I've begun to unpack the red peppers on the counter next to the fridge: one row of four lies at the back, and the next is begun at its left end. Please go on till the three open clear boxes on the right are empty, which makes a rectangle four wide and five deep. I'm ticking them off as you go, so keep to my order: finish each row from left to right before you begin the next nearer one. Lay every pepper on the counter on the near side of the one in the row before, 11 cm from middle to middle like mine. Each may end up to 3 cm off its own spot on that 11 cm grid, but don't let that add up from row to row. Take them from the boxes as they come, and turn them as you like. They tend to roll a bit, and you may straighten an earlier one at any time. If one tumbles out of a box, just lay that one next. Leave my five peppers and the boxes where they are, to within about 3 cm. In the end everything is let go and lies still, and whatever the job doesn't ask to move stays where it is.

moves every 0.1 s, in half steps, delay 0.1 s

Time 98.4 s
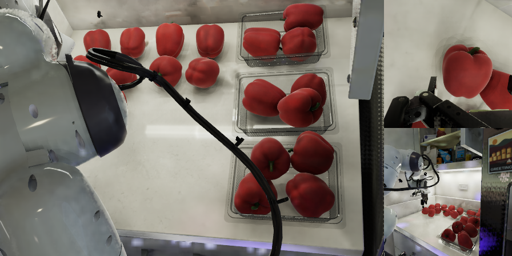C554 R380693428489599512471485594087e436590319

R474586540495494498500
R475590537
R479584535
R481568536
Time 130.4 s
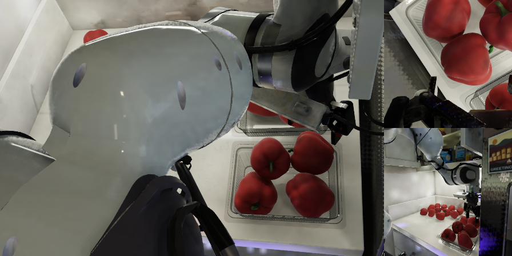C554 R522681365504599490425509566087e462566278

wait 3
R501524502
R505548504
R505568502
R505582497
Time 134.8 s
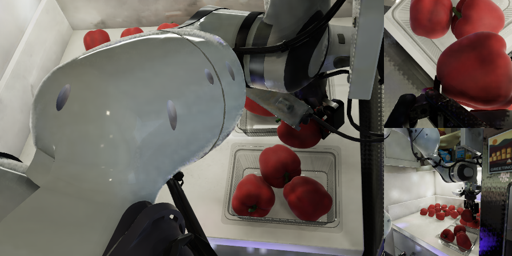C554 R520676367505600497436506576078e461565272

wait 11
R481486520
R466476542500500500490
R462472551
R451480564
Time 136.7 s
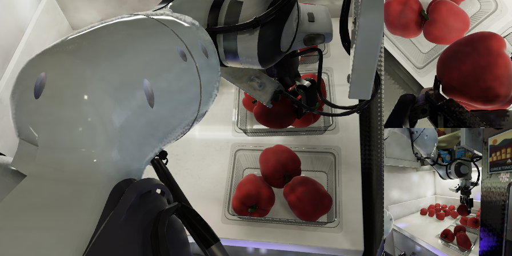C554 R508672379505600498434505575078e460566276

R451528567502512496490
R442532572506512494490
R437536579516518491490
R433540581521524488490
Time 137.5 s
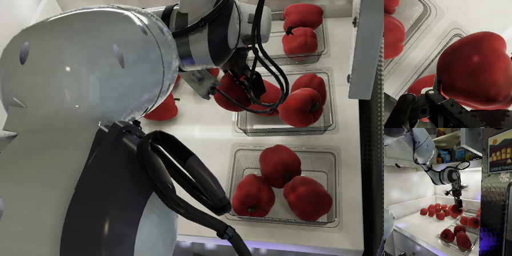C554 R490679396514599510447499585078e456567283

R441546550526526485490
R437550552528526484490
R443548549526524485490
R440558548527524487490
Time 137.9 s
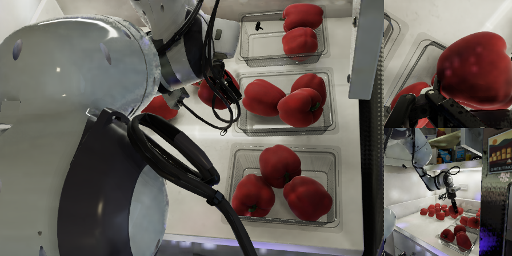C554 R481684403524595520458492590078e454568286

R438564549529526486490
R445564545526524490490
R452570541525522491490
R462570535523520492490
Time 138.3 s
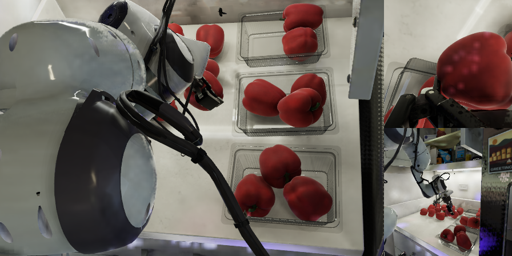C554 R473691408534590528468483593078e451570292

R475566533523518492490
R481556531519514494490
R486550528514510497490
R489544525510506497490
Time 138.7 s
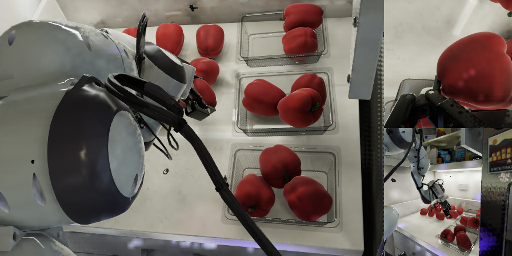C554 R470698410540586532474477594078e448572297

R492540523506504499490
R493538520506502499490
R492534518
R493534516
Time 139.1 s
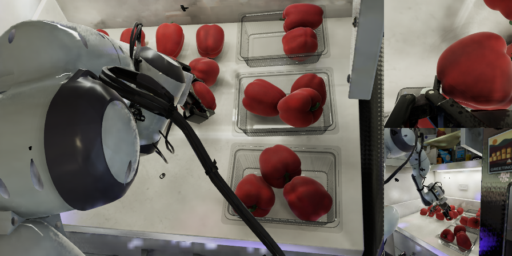C554 R469701411542585533476475594078e446574300

R492534514
R492534514
R494530513504498502514
R494526513504498502510
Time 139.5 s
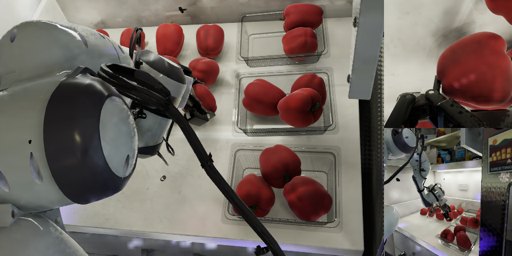C554 R469704412542584533476475594078e445575302

R493520511504498502510
R493518511
R492518509
R492518509
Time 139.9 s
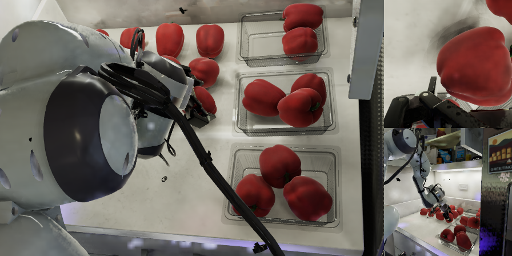C554 R469704412542584534476474594087e445576303

R493518508
R497512506
R498506505
hold
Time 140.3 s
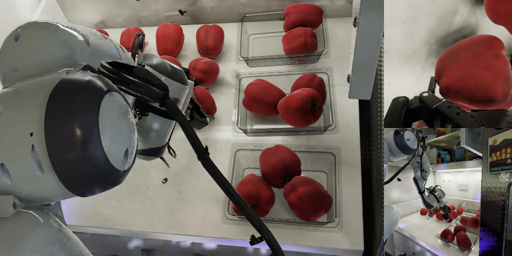C554 R468707413541584535476474593087e444577304

hold
hold
hold
hold
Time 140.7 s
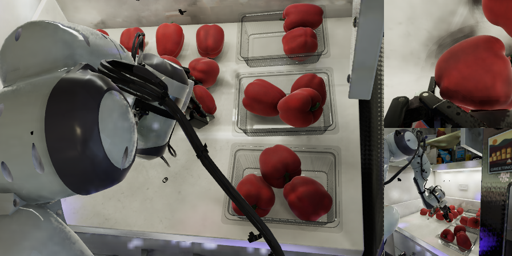C554 R468706413541584535476473593087e444577305

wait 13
R500500496
R500500496
R500502496
R500502496
hold
hold
hold
hold
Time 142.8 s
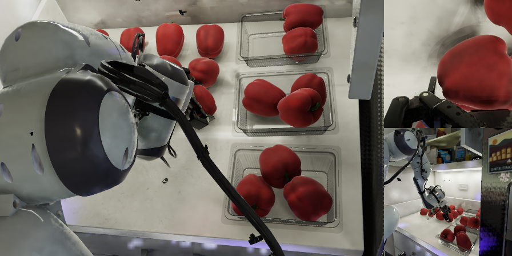C554 R468706413541584535476473593087e445576303

hold
R492480498
R484460493
R469432478
R457410465497498499500
R452408456493480499500
R453416453489466501500
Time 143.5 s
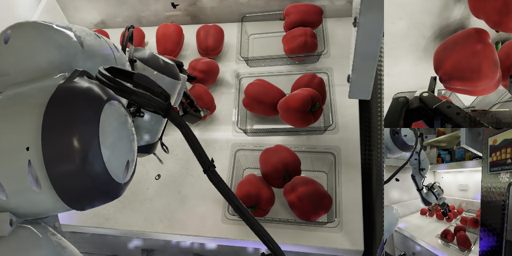C554 R464696412540583538473471592087e447572297

R461428451486454503500
R468436452486450503500
R473440453485446506500
R481440454488444507500
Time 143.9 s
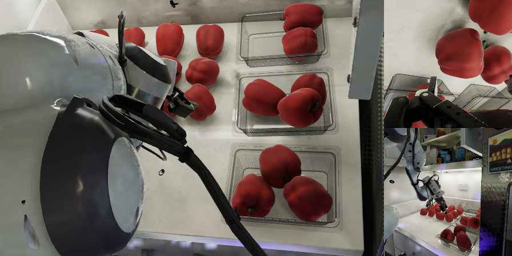C554 R459685407531586541453476585087e451567284

R496444452488444507500
R508446449488444507500
R527458450490444506500
R540470452490442506500
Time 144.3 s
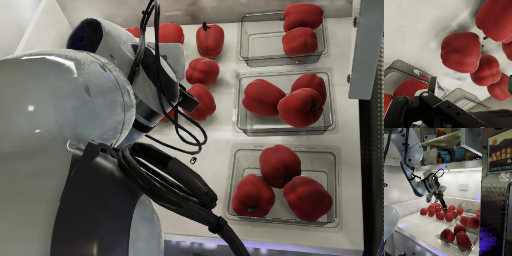C554 R460677400517589542432480571087e456565273

R549484456491442508500
R550492462491442508500
R548498468491442508500
R549500472491440508500
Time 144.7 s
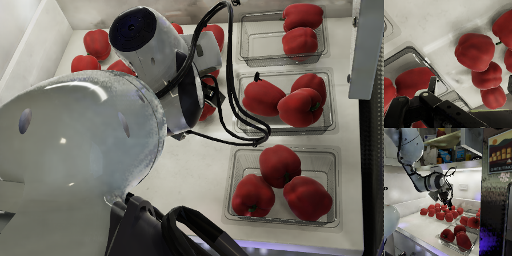C554 R470675394504591540416481550087e462565265

R549502472490440506500
R550500474490440506500
R552496478491442508500
R554492481491442508500
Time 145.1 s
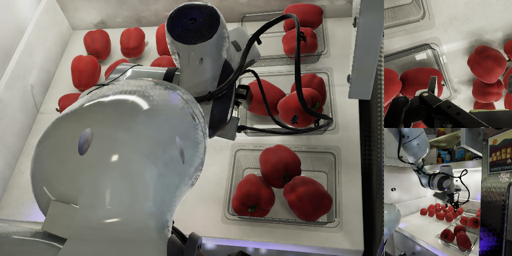C554 R479677388491594534405482526087e468566262

R554490481491442508500
R554490481491442508500
R560492475494458506500
R566494470498474504500
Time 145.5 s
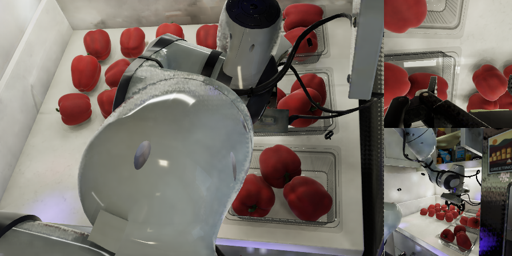C554 R488679381480595524402479501087e473567261

R571496462501486502500
R555494471501492502500
R555498460
R553502447
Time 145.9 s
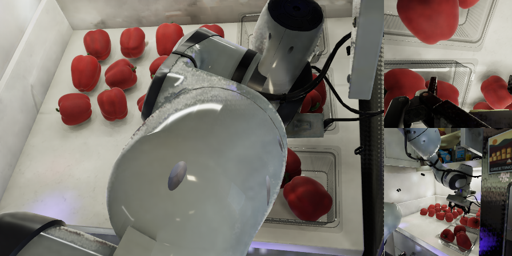C554 R496680375478595523402478497087e475567258

R553508440
R546504447
R535502452
R527500459
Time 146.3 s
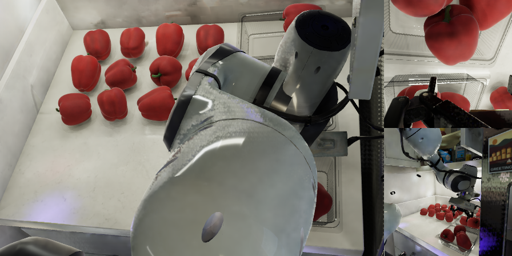C554 R503682366478595523402478497087e477568252

R523500464
R520500470
R518498476
R517496481
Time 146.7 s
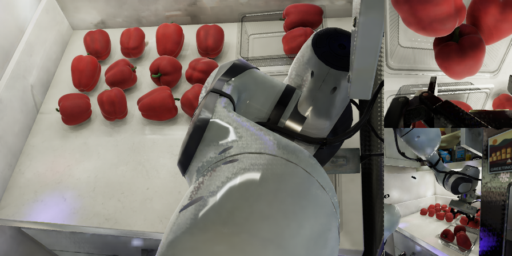C554 R505684361477595523403477496087e478569247

R516494484
R517494486
R517494486
R517494486
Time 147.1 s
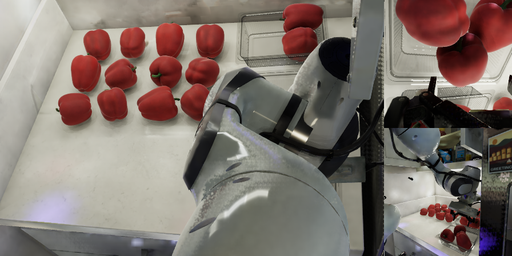C554 R506685358477595523403477496087e478570245

R516492491
R514490497
R512490500
R511490503
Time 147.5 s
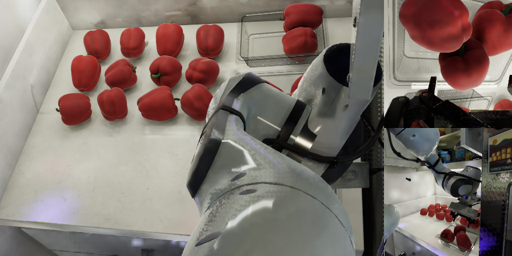C554 R507685357477594523403477496087e479570244

R510490501
R511490503
R513492502
R510492501
R510494501
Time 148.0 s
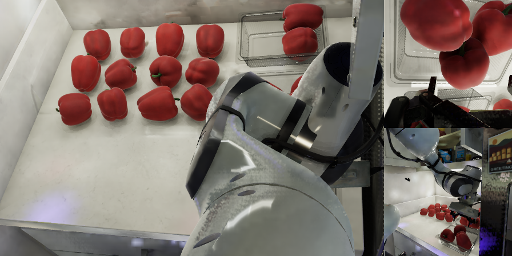C554 R507684357477594524403478495087e478570243

R505496502
R504498502
hold
hold
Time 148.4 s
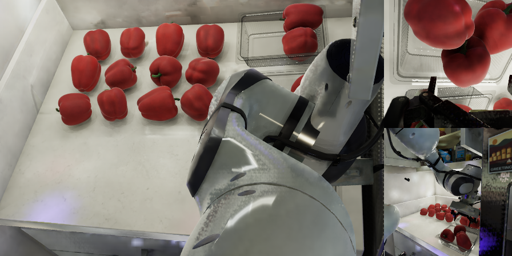C554 R508684357477595524403478495087e478570243

hold
hold
hold
hold
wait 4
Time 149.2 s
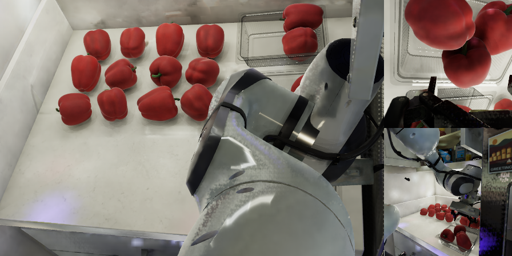C554 R508684356478595523403478495087e478570245

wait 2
R495520507498500501500
R489540513496500500500
R485562518
R487578521
R490582519
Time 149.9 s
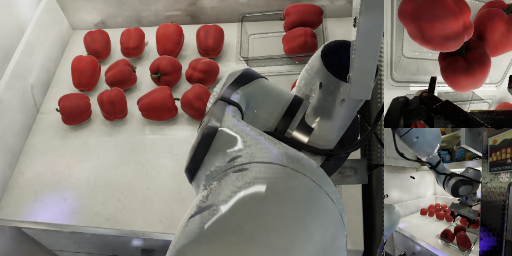C554 R505689359476595521403477495087e478569250

R493580516
R494568510
R498558508
R500544504
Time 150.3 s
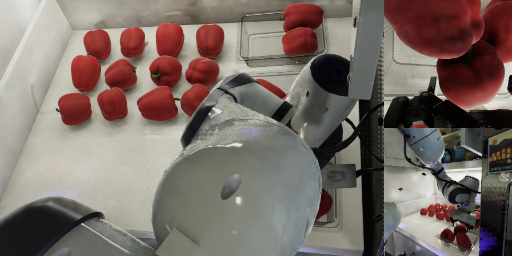C554 R503699361477595520403477495087e477568261

R501534502
R502520496502502499460
R502508492503504501460
R505504493503504501460
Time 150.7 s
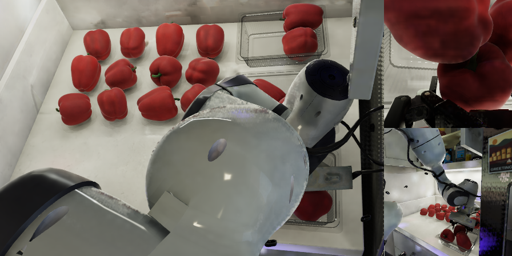C554 R503701362477595519403478495076e476568265

R503504494503504501460
R501506493503502501460
R499506494503502501460
R499506494503502501460
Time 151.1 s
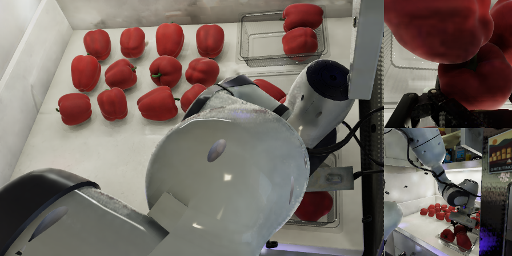C554 R504701361478595519403478495074e476568265

R499506494
R499506494
R497506495
R496504498
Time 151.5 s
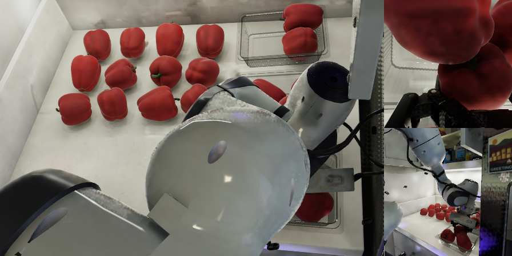C554 R504701361478595520402478496074e476568264

R491482496
R485460494
R477426499
R470396503
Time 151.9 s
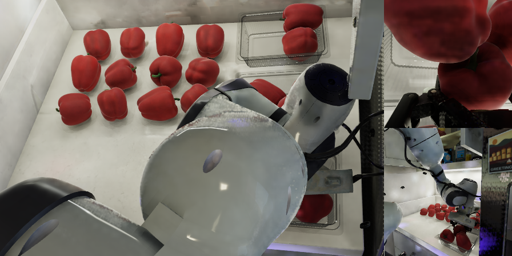C554 R503699360479595521402479495074e475568260

R477412504
R488436502
R496462498
R500480496
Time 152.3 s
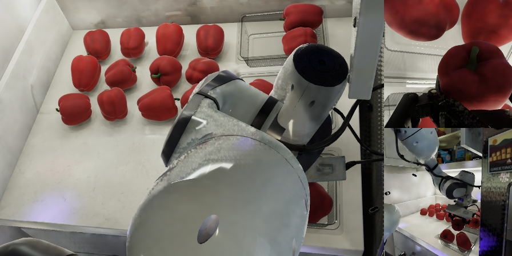C554 R500689362478595523403478494074e475568252

R498488497
R498490497494502501490
R499490498
R501490502
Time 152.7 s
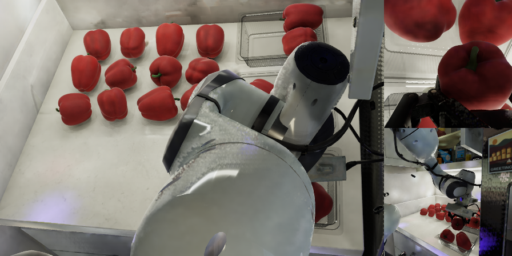C554 R500688361477595521403478495074e476568251

R501492502
R499496503
hold
hold
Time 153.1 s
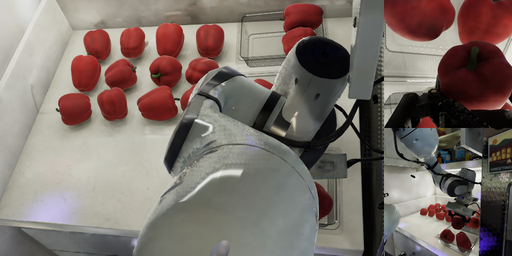C554 R500687361477595521403478496074e476568250

hold
hold
hold
hold
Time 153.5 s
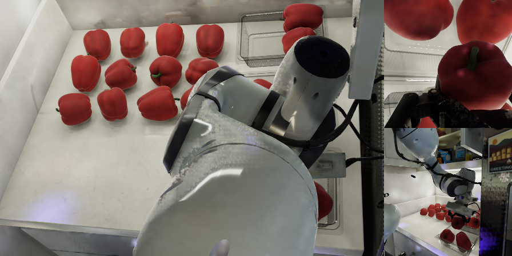C554 R500687361477595521403477495074e476568250

hold
R479480507
R453458515
R429458524502498499490
R415464528501496497490
R411480525
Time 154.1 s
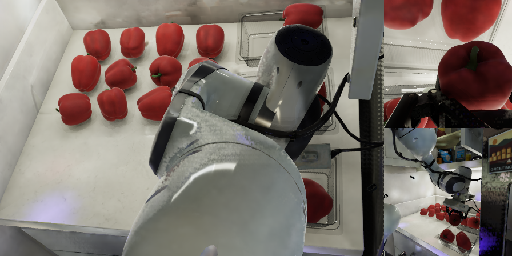C554 R491682365477595521403478495074e475568249

R430494514
R427502514
R423504518500498500490
R413504524
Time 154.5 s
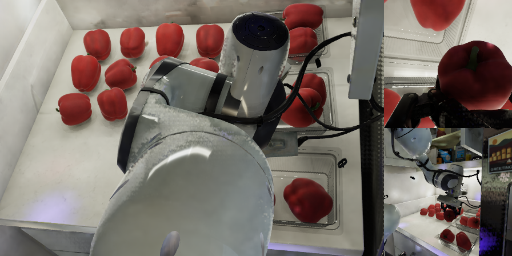C554 R480680368478596519403479493074e474568250

R428504523
R423506527503498501490
R422510528
R413512533
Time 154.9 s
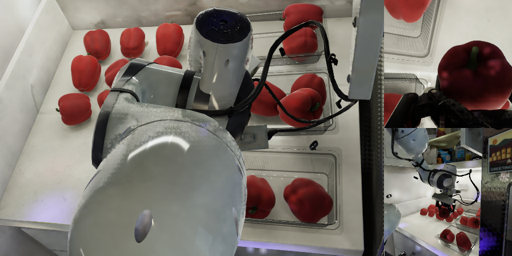C554 R469679371477596519403478491074e473567252

R428516527500500500490
R426518528
R425520531
R417518536501500497490
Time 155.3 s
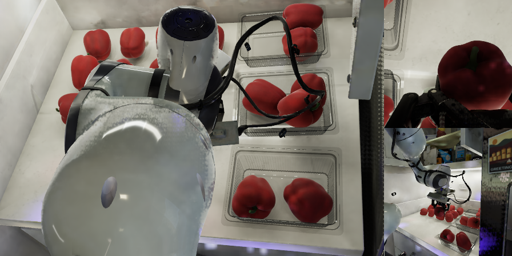C554 R457679374476595518403478490074e471566255

R434516533
R430518535
R428518539501500497490
R420520541
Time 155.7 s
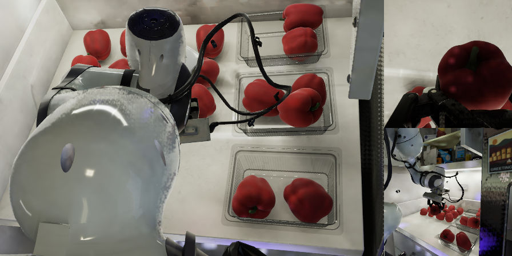C554 R445680378477596517403479488074e467565260

R435520535
R431522537499500498490
R428524536
R418524542
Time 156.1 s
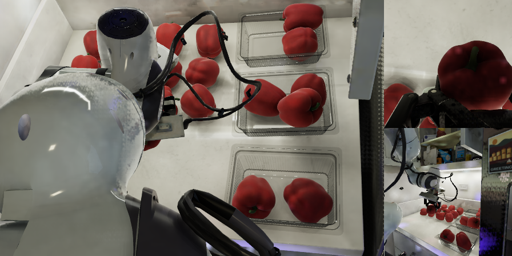C554 R434681381476596516403478487074e463565266

R433524536
R431528537501500497490
R428530536
R419532539501500497490
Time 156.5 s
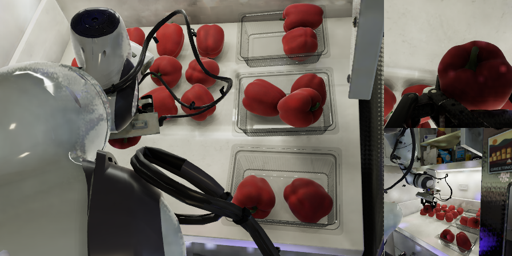C554 R423682384476596516403478486074e456565272

R435530535
R431532537
R428534539501500497490
R419536539
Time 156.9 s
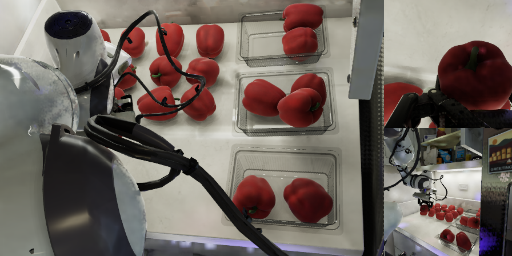C554 R411684388477596515403479484074e450565277

R433534536
R431538537501500497490
R429542538
R420544541
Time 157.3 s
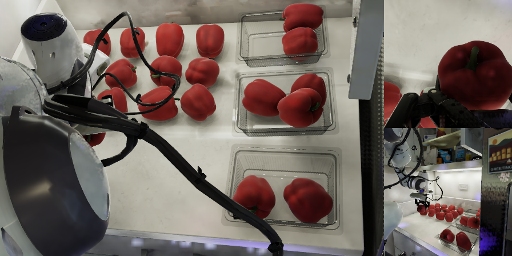C554 R400687391477596514404480482074e442567282

R435540535
R433548536499500498490
R433554536
R425560538
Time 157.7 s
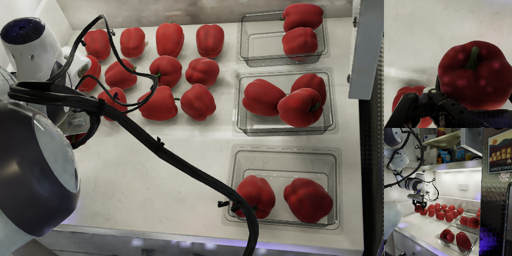C554 R389690394478596514404480481074e434570287

R438554533
R446562531500500500490
R455562530
R463562528
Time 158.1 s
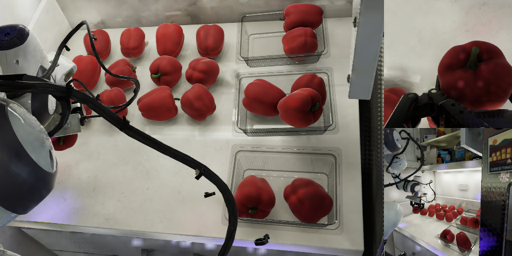C554 R380696396478597513404480481074e427574292

R471558526
R481556523
R490552519
R495548516
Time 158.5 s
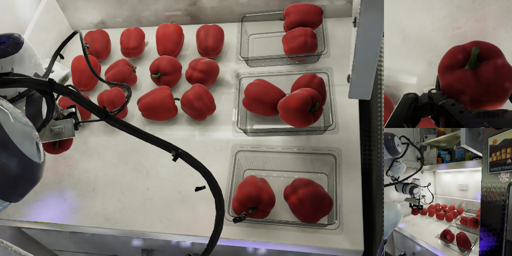C554 R375701398478597513404481481074e423577295

R500544516
R502538515
R503536514
R504538511
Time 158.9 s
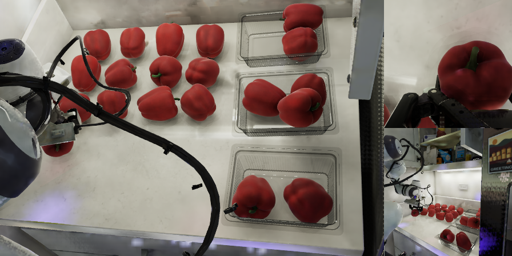C554 R374704399479597513404481482074e421578297

R506538510
R506536510503498501514
R506530510503498501514
R506526510501498502514
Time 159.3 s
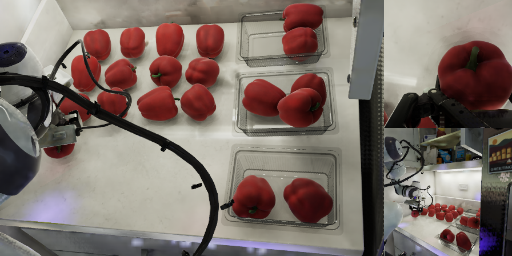C554 R374706399479597513404481482080e420579298

R508522509501498502507
R508522509
R507520508
R505516504
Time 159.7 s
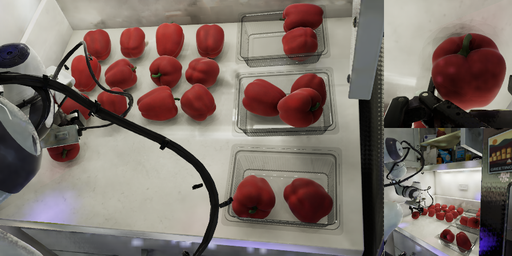C554 R375708400478597513404481481088e420580299

R501508502
hold
R497496499
R497494499
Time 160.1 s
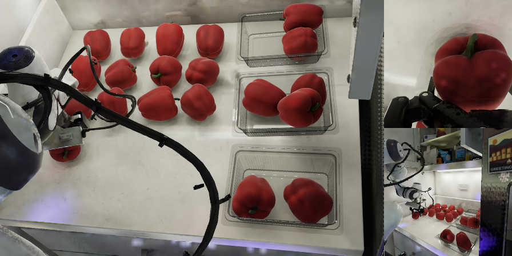C554 R375710400478597513404481481088e420581300

R500496500
hold
R502498496
R502498496
R502498496
R502498496
R502498496
R502498496
R502498496
R502498496
R502498496
R502498496
R502498496
R502498496
R502498496
R502498496
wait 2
